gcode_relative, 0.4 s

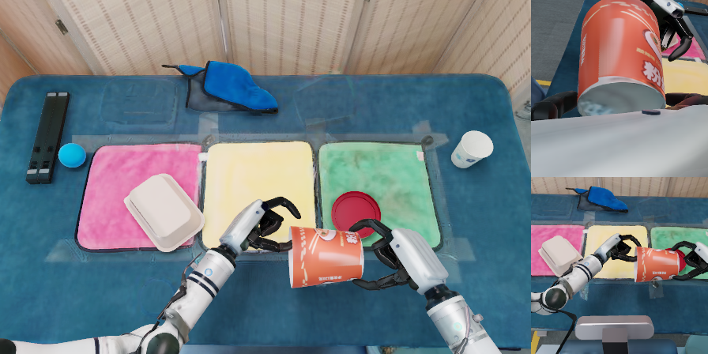R 347 -170 186, 7 89 -46, 99 -1 14, 81, tips -6 82 138, -14 152 146, -20 83 87, -35 85 75, -54 85 73. L 405 -63 171, -8 -100 0, 99 -8 -11, 42, tips 3 94 128, 20 129 147, 23 82 86, 33 89 71, 50 88 64. Camera 212 -13 850, 41 1 -91, -2 -100 -2

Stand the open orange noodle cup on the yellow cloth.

T1 G91 G1 X0.0 Y0.0 Z0.0 A0.0 B0.0 C0.0 S38.4
T2 G91 G1 X-0.2 Y-1.4 Z-0.4 A-0.1 B0.1 C0.1 S0.0
T2 M100 (thumb) -3.2 9.5 -17.2
T2 M100 (index) 0.2 -19.7 -7.3
